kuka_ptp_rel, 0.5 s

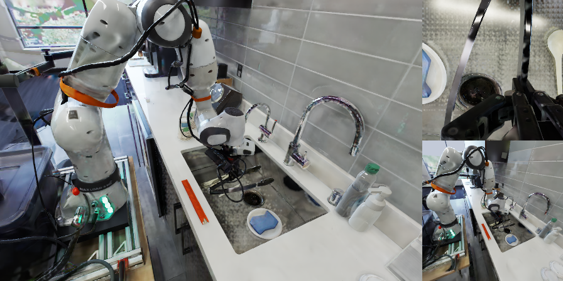R joints 5 31 -3 -137 14 174 -23, 504 -3 138, 9 0 -100, -18 98 -1, 7. Camera 127 -585 811, 34 75 -57, 92 -38 5

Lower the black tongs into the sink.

PTP_REL {A1 -1.71, A2 9.20, A3 1.66, A4 5.13, A5 -0.36, A6 4.20, A7 -0.32}
GRIP(0.0)
